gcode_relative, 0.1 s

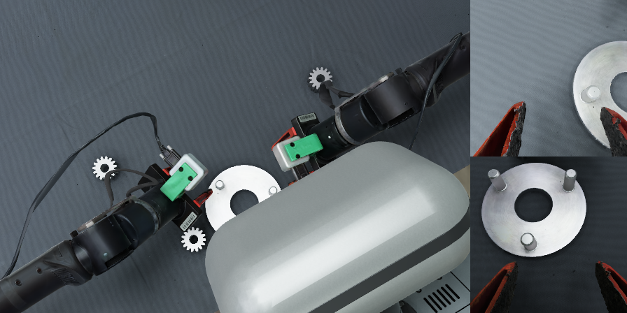R 244 -88 61, 7 66 -75, 99 -12 -1, 60. L 299 65 60, 16 -64 -75, -97 -25 1, 59. Camera 169 62 1031, 13 -8 -99, -51 -86 0

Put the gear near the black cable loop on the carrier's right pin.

T1 G91 G1 X2.4 Y-2.2 Z0.0 A-0.1 B0.0 C-0.1 S60.1
T2 G91 G1 X2.3 Y2.3 Z-0.4 A0.0 B0.0 C0.0 S59.8
